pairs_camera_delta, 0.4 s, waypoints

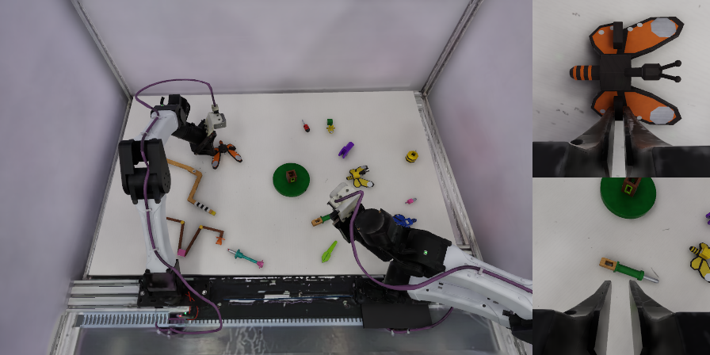R 182 97 836, -48 -39 79, 74 -67 12, 18. L -186 -92 1123, 66 24 71, 33 76 -56, 8. Camera 968, -3 -48 -88

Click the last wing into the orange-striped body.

R: position x=+1 y=+0 z=+0 rotation rx=+0.1 ry=-0.3 rz=+0.0 grip=-1 | L: position x=+1 y=+3 z=+5 rotation rx=+0.2 ry=-0.1 rz=-0.1 grip=-8
